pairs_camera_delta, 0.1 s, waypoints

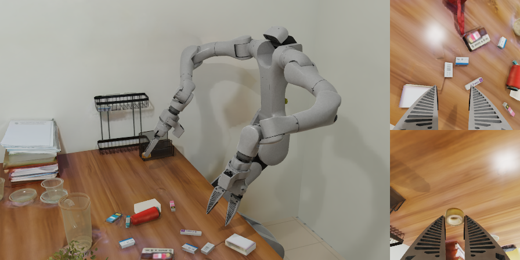R -236 110 2051, -55 81 21, 4 27 -96, 42. L 85 313 1509, -34 89 31, -80 -45 40, 71. Camera 932, 0 -94 -34

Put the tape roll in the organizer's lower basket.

R: position x=-71 y=-35 z=+72 rotation rx=-1.2 ry=+15.2 rz=+7.0 grip=-5 | L: position x=-26 y=-7 z=-21 rotation rx=-3.0 ry=+2.4 rz=-5.1 grip=-9
